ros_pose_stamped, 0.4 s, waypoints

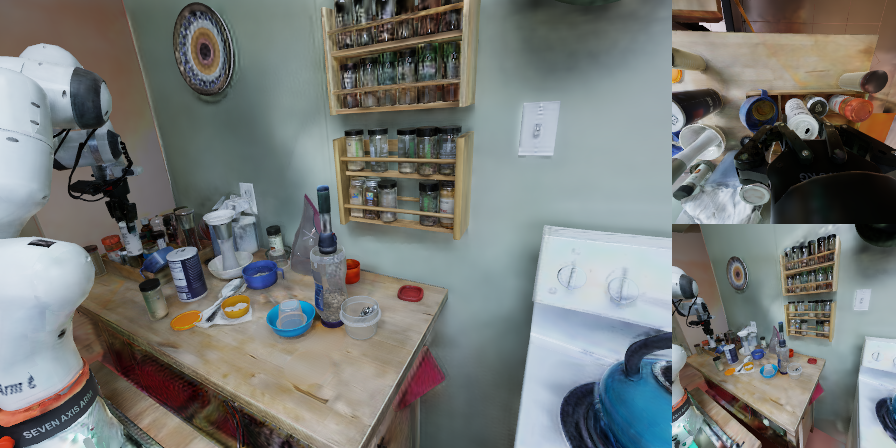R 399 538 176, -2 0 -100, -2 100 0, 49. Camera -70 -618 519, 77 54 -35, 54 -83 -9
pose: {position: {x: 0.3993, y: 0.5377, z: 0.1755}, orientation: {x: 0.012, y: -1.000, z: -0.001, w: 0.012}}
gripper: {position: 0.0493}

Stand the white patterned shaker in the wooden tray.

pose: {position: {x: 0.4041, y: 0.5373, z: 0.1481}, orientation: {x: 0.003, y: -1.000, z: 0.000, w: 0.002}}
gripper: {position: 0.0092}
